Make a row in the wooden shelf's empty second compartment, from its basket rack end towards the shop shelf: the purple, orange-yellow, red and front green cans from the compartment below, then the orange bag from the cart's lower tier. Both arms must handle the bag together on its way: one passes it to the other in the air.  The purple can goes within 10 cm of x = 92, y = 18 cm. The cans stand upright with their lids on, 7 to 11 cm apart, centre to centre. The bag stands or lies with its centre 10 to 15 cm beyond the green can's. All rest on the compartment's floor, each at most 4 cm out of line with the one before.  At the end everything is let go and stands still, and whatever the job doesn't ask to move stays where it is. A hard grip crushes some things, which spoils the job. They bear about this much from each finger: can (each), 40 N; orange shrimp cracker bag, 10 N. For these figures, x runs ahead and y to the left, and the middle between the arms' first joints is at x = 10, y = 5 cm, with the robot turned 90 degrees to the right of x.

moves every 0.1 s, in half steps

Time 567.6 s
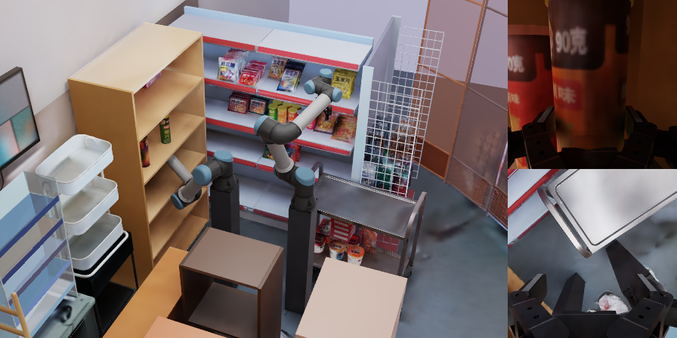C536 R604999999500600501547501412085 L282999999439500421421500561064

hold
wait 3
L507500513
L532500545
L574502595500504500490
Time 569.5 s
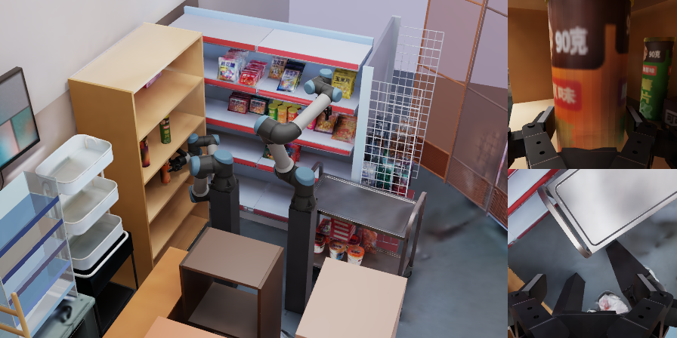C536 R604999999500600501547501412085 L353999999427500432432500573064

L722498546500512500490
L741498531500514500490
L739498513500514500490
L733498500500514500490
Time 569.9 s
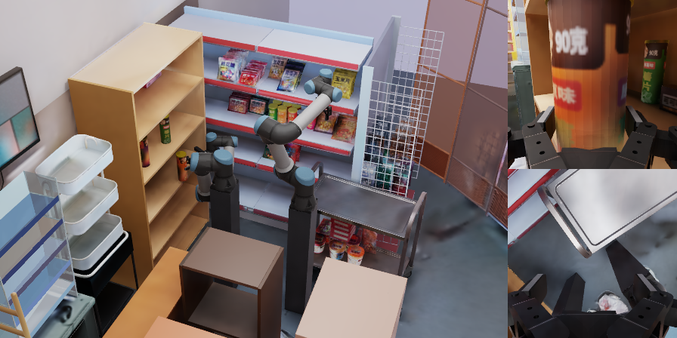C536 R604999999500600501547501412085 L382999999423500436436500577064

L710496489500514500490
L661496485500510500490
L606498485500506500490
L561498488
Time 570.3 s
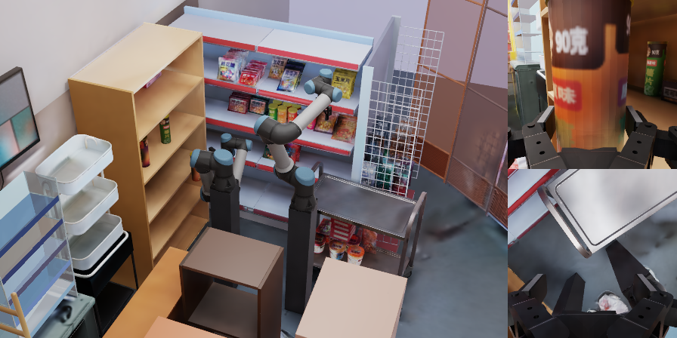C536 R604999999500600501547501412085 L403999999420500440440500580064

L531498492
L515498496
L507498496
L503498497
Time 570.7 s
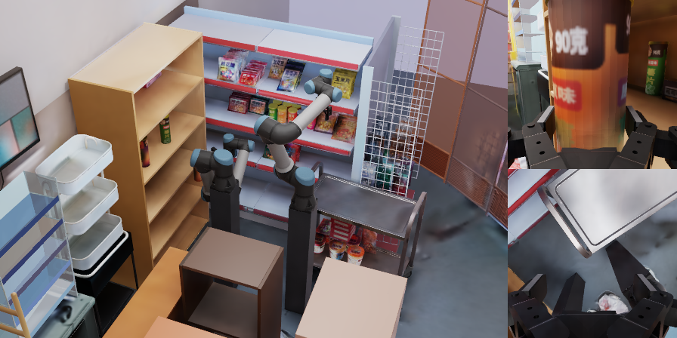C536 R604999999500600501547501412085 L406999999420500440440500580064

hold
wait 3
L485470483
L472440464
L460406442
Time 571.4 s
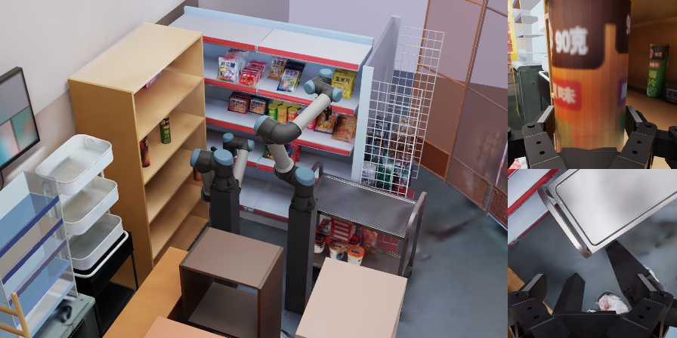C536 R604999999500600501547501412085 L405999999420500440440500580064

L451382428
L444366417
L440354412
L453386431
